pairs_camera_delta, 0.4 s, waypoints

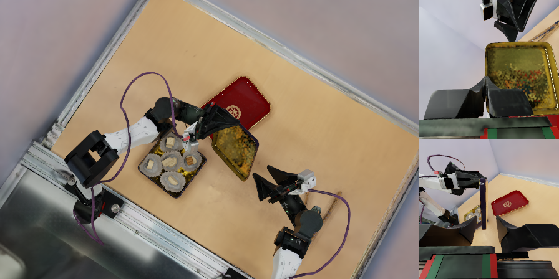R 157 94 1237, -50 -85 15, 78 -37 51, 51. L 69 -46 1234, 90 39 -20, -15 70 70, 2. Camera 1485, 0 -14 -99

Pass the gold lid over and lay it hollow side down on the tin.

R: position x=-29 y=-22 z=+13 rotation rx=-1.0 ry=-0.5 rz=+1.2 grip=+1 | L: position x=+1 y=-1 z=+3 rotation rx=-0.5 ry=-0.6 rz=-0.2 grip=-2
